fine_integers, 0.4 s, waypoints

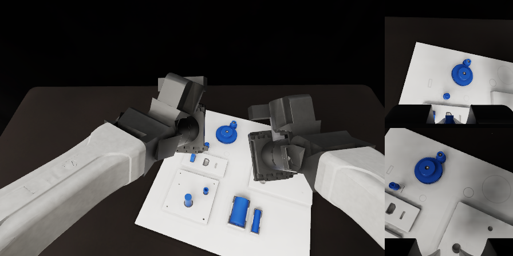R 408 -197 63, 49 6 -87, 12 -99 -1, 28. L 466 -49 100, 62 -33 -72, -22 -94 24, 10. Camera 175 -36 559, 59 0 -80, 0 -100 -1
40800,-19662,6307,-29969,-1723,-7966,2843,46647,-4929,9998,26493,-1833,9847,956

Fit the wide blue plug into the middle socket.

34790,-22042,7597,-30623,-1055,-6106,2869,46275,-6300,5855,26515,-1997,9144,0
